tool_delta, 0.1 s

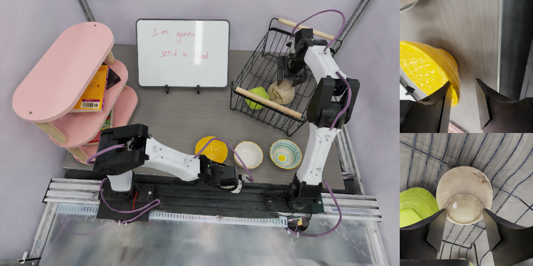R 374 783 655, 2 93 36, 100 0 -7, 60. L 36 857 296, 25 86 45, -26 51 -82, 31. Camera 887, 0 89 46, 100 0 0

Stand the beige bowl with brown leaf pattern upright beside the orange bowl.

R499500503500500500459 L501495496502500499501
